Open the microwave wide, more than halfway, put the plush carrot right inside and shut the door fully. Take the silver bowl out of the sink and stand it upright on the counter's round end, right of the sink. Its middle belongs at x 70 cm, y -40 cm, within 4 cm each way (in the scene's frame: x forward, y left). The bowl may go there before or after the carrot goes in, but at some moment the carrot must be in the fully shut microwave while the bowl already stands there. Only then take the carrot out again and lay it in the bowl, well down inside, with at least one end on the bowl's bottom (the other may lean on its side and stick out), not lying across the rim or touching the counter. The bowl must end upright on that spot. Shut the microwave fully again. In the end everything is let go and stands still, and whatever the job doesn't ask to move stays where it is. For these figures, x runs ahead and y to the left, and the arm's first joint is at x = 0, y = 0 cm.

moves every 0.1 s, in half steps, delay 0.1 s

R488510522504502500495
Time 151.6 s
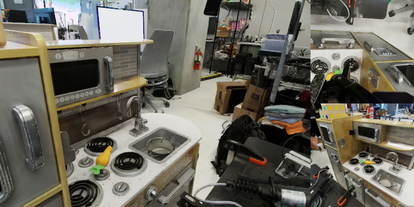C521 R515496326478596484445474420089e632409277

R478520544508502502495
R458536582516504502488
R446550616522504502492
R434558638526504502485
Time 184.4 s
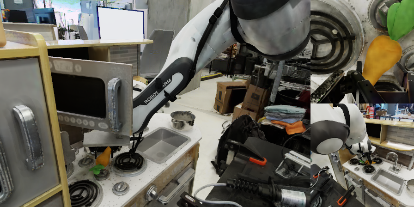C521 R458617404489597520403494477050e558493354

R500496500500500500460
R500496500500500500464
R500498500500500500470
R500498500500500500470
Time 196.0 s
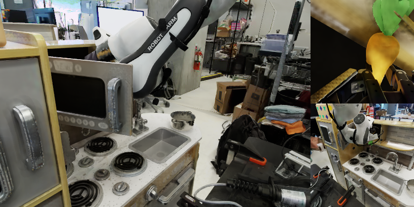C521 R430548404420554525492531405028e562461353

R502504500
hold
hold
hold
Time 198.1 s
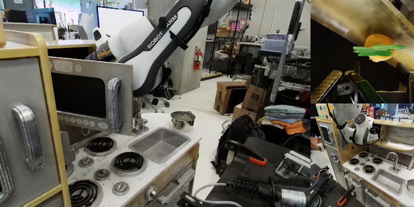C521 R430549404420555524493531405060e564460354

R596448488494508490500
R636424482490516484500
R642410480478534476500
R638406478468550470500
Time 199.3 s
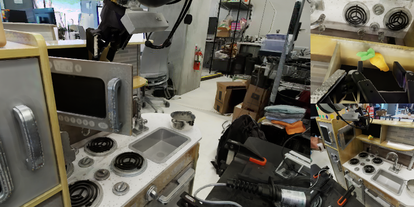C521 R464526391462586534444508418052e573417315

R620436364470580478492
R614438362472580480500
R586450348480580488494
R559464332488580496500
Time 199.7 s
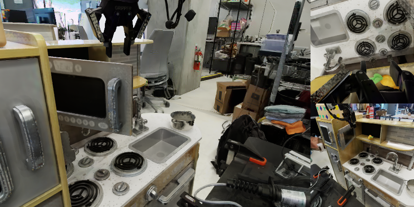C521 R480517369491595529415507448043e585409303

R519486326500572508500
R491504330508566516500
R482514364512552516500
R484514398510542514500
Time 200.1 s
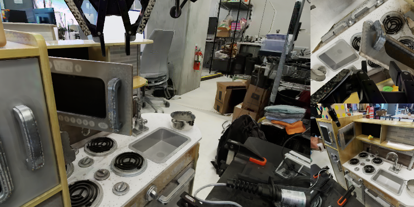C521 R482514347499596529403506476041e590407297

R494508444506528510500
R498502478502518508500
R502500498500510504500
R504500502500506504500
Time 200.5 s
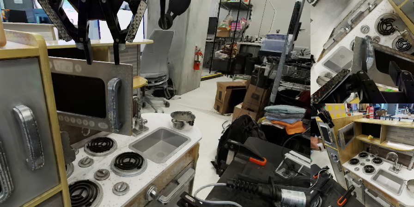C521 R479516334498594534400502491041e589407295

R504500502500506502500
R504500500
hold
hold
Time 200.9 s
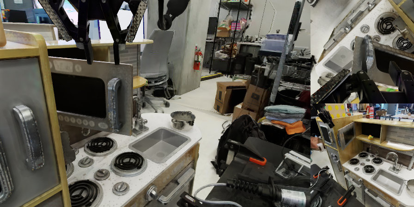C521 R479516334498594535400501493041e589407295

hold
hold
hold
R500498496
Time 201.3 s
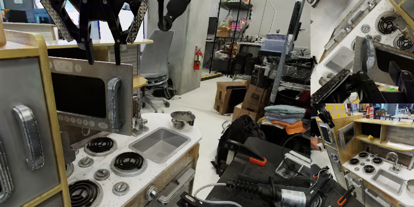C521 R480516335499594535400501494041e590407295

R500498496
hold
hold
hold
hold
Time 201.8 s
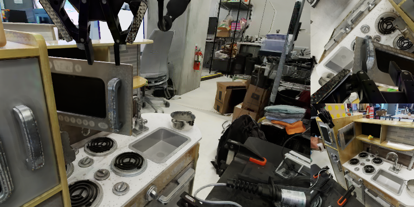C521 R480516334499594535400501494041e590407295

R502516508
R502536514
R502558520
R496574524
R490582522
R488582520
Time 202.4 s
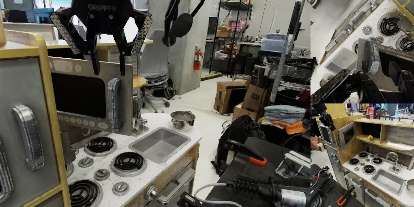C521 R482522336499594534400501495041e588407295

R490568530500494502500
R496552540500490502500
R506526566500482502500
R512508584500474502500
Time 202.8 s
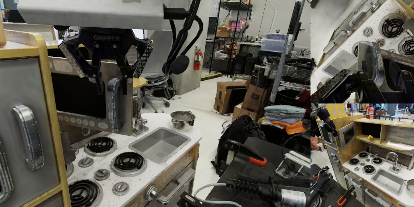C521 R482530338499594534400501494041e584409297

R518496624500462502500
R522492654500452502500
R515492676504446502500
R505496684506444504500
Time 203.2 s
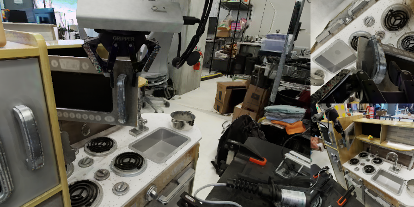C521 R485531357493594533403501477041e585409301

R483502680508442504500
R459510678508442506500
R433516678510442504500
R415520684512442506500
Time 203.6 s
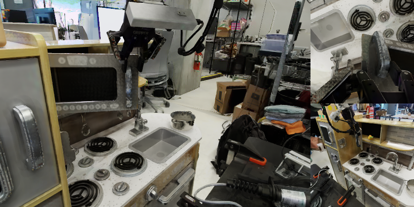C521 R485529382481592533413499451041e583411308

R407524664510448506500
R402530644508454506500
R408532612506462506500
R414532592504468506500
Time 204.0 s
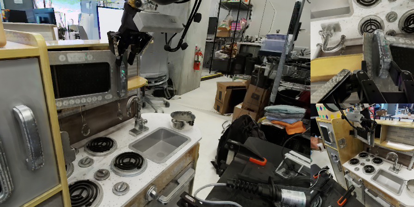C521 R478529402472590533425501433041e576417318

R424528574502474508500
R430522562502478508500
R438516552500482508500
R444514544500484506500
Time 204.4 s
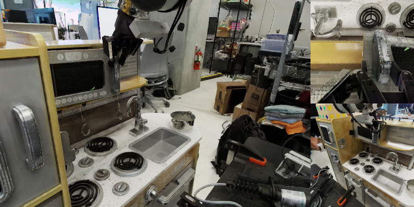C521 R469532413466589530436502423041e571424328

R452512538498488504500
R460512532498490504500
R466514526496492504500
R472514522496494504500
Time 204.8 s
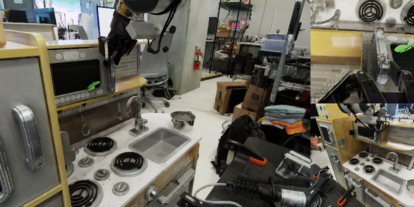C521 R464532417464588530440502420041e570428332

R478514518496494502500
R482512514
R486510512
R486508510
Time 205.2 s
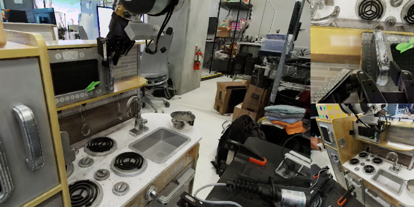C521 R462533418463588529441502419041e569429333

R486508510
R486508512
R486506512
R486502512
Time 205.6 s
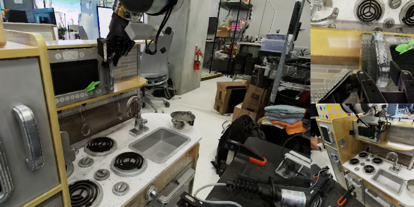C521 R463534418464589527442501419041e569430334

R486500512
R486498510
R486498510
R494500502502504504500
R500502492502506504500
R502502492502506504460
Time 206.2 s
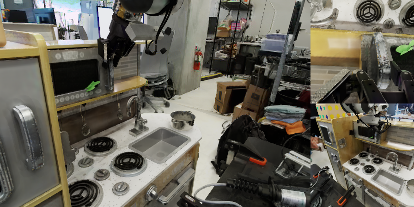C521 R463534418464589526442500419041e569430335

R502502492502506504460
R502502492502506504462
R502500494504506504472
R508500500504506502481
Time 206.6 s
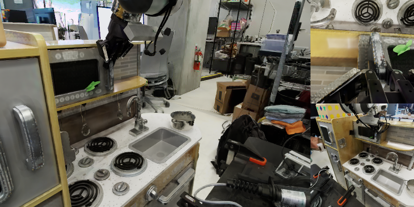C521 R462534417463589526441500419020e569430335

R508500502504504502482
R508500502504504502482
R508500502504504502482
R508500502
R508500502
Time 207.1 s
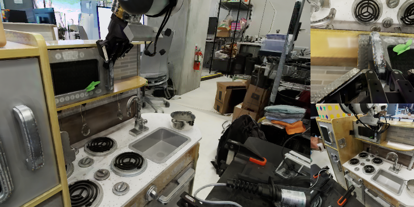C521 R462534417463589527441499419019e569430334

R508500502
R508500502
R516504494502506500490
R526510484502510500490
R544512464502518498490
R564516442500526496490
R586518408496534492490
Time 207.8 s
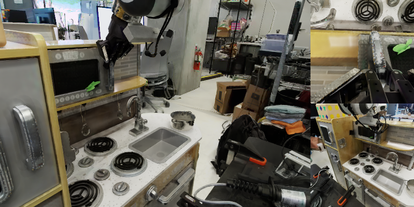C521 R462534416463588529438499422019e569429333

R602520380492540490490
R608520352490544488490
R607520332488546488490
R599520314486546488490
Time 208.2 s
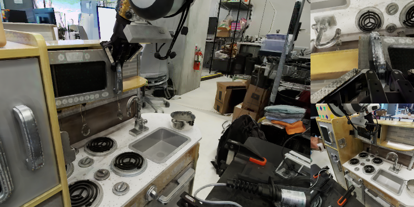C521 R470534408469589533426500433019e570423324

R587520302486544488490
R569520294484544490490
R553518290486542492490
R533516294488540494490
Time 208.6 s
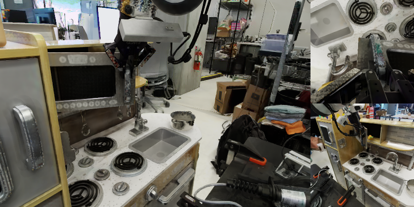C521 R481535387482592535412500453019e575415311

R517514298492538496490
R501512312496534498490
R489510326498530498490
R482506354500524500490
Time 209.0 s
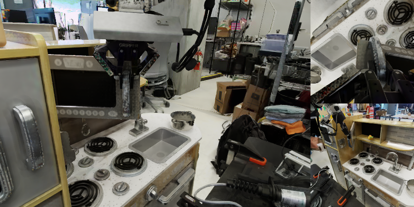C521 R484535360493594533402500479021e581410302

R480504380502518500490
R484500414502510500490
R488498438502506498490
R496498462
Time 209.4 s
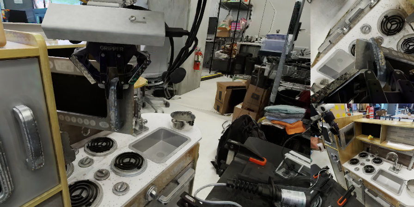C521 R481535344496594533400499492023e581410299

R500498474
R502498480502494496490
R502498482502494496490
R502498482502494496490
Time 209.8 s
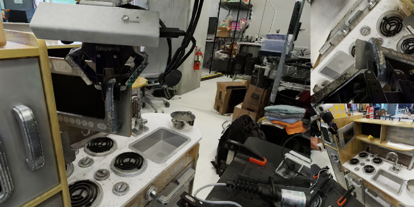C521 R480535342497594533400498494023e580410298

R502498482502494496490
R502498482502494496490
R504498484502494496490
R504498488502494496490
R506498490502496496490
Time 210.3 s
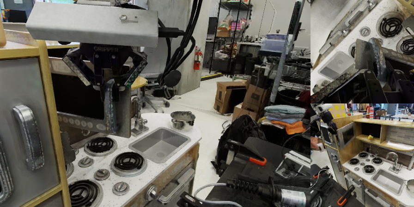C521 R480535341497594533400499494023e580410298

R506498490502496496490
R506498492502496496490
R502498496502498498522
R500500502500500500522
R500474494500500500522
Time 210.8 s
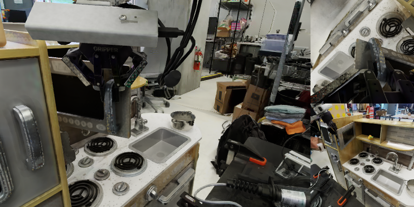C521 R480535341497594533400499493026e580410298

R504446492500502500515
R516400490498502498506
R528362488496500498500
R564362518490488490500
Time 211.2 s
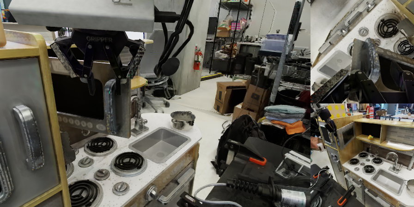C521 R478529338497594533400500491045e583409297

R598376552482476484500
R606422602482462484500
R598462640486452488500
R550512656498448500507
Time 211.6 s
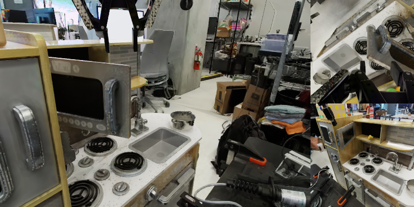C521 R486512342500596528402506480045e595406296

R502544654506448512507
R454566640514452524511
R428578634520454530506
R414584632524454532509
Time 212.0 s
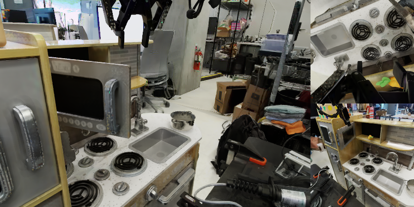C521 R488512364489595528411504454053e596406299

R410584636526454532505
R416578628528452532506
R418570622530452532500
R422560604532450532500
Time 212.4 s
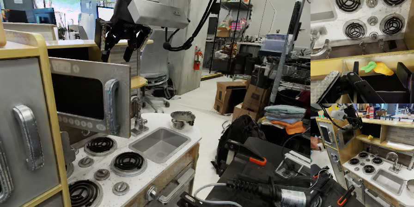C521 R473525382463587534429497430064e580412309

R428554588534450532500
R434548576534450532500
R438544568534450532500
R438542562534448532500
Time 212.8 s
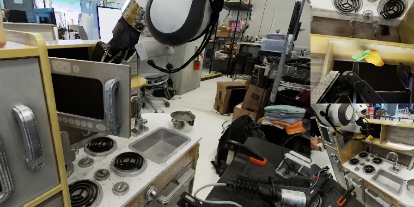C521 R463533392442574533451501413065e572422325

R438542560534448532500
R440540558532450532500
R440540556532450532500
R450532550526460528500
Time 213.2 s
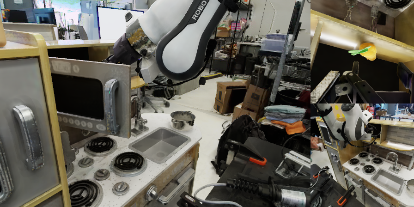C521 R455540397425561526477512404065e572437343

R458524546520468526500
R472512536514482520500e528590568
R480500524508490514500e522558542
R490494516504496510500
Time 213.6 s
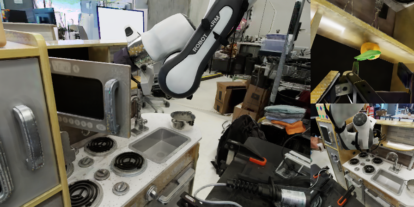C521 R449545401417552519491520402065e575451356

R496492508502498506500
R502492508
R508494508
R510498508
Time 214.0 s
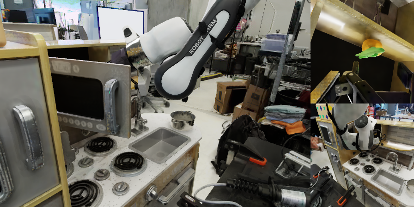C521 R447544402415550518491520402065e576454358

R510500506
R506500502
hold
R498498496
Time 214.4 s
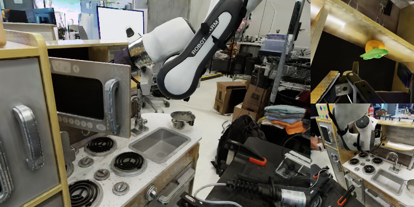C521 R449544404415550519491522403065e577455359

R496498496
R498498496
hold
hold
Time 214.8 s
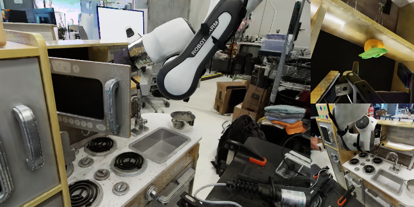C521 R448544403415549518491521403065e577455359

hold
hold
R478516504500498500500
R456530510500494500500
